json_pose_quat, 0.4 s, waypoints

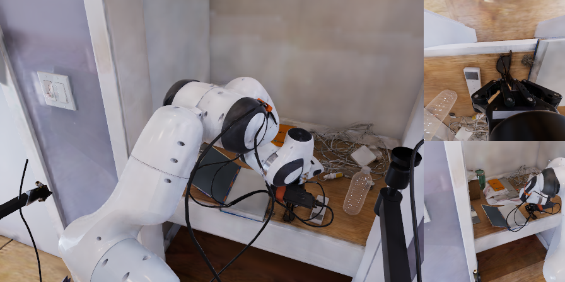R 638 -188 22, 17 0 -99, -2 100 0, 14. Camera -269 -311 889, 75 35 -56, 43 -90 0
{"arm": {"position": [0.638, -0.188, 0.022], "rotation": [0.086, -0.008, 0.996, 0.000], "gripper": 0.014}}

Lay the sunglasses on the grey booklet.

{"arm": {"position": [0.639, -0.188, 0.036], "gripper": 0.000}}
